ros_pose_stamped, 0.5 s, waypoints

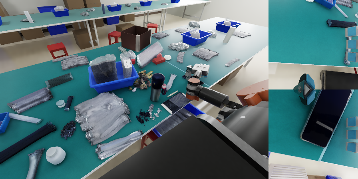R 511 -873 27, -14 -5 -99, 16 98 -7, 98, tips -100 -46 146, -135 -163 144, -108 -181 141, -80 -198 138. L 289 569 192, 29 18 -94, 68 -73 7, 102, tips -103 47 144, -132 166 143, -104 184 141, -73 195 139. Base. Head -32 44. Camera 119 -31 649, 61 -38 -69, -53 -85 1
right_pose: {position: {x: 0.5109, y: -0.8733, z: 0.0268}, orientation: {x: -0.084, y: -0.994, z: 0.029, w: 0.066}}
right_gripper: {position: 0.0983}
right_thumb: {thumb_x: -0.1000, thumb_y: -0.0465, thumb_z: 0.1457}
right_index: {index_x: -0.1353, index_y: -0.1627, index_z: 0.1437}
right_middle: {middle_x: -0.1079, middle_y: -0.1808, middle_z: 0.1409}
right_ring: {ring_x: -0.0800, ring_y: -0.1982, ring_z: 0.1384}
left_pose: {position: {x: 0.2892, y: 0.5693, z: 0.1921}, orientation: {x: -0.913, y: -0.369, z: -0.174, w: 0.029}}
left_gripper: {position: 0.1018}
left_thumb: {thumb_x: -0.1026, thumb_y: 0.0467, thumb_z: 0.1443}
left_index: {index_x: -0.1318, index_y: 0.1664, index_z: 0.1429}
left_middle: {middle_x: -0.1040, middle_y: 0.1842, middle_z: 0.1413}
left_ring: {ring_x: -0.0725, ring_y: 0.1953, ring_z: 0.1389}
base: {forward: 0.0000, left: 0.0000, turn_left: 0.000}
head: {pan: -0.558, tilt: 0.768}

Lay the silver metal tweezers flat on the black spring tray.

right_pose: {position: {x: 0.5109, y: -0.8732, z: 0.0313}, orientation: {x: -0.085, y: -0.994, z: 0.028, w: 0.066}}
right_gripper: {position: 0.1020}
right_index: {index_x: -0.1352, index_y: -0.1626, index_z: 0.1437}
right_middle: {middle_x: -0.1079, middle_y: -0.1807, middle_z: 0.1409}
right_ring: {ring_x: -0.0800, ring_y: -0.1981, ring_z: 0.1384}
left_pose: {position: {x: 0.2889, y: 0.5690, z: 0.1923}, orientation: {x: -0.914, y: -0.366, z: -0.173, w: 0.030}}
left_gripper: {position: 0.1022}
left_thumb: {thumb_x: -0.1024, thumb_y: 0.0473, thumb_z: 0.1441}
left_index: {index_x: -0.1308, index_y: 0.1649, index_z: 0.1432}
left_middle: {middle_x: -0.1032, middle_y: 0.1828, middle_z: 0.1415}
left_ring: {ring_x: -0.0717, ring_y: 0.1937, ring_z: 0.1391}
base: {forward: -0.0003, left: 0.0001, turn_left: -0.001}
head: {pan: -0.555, tilt: 0.768}
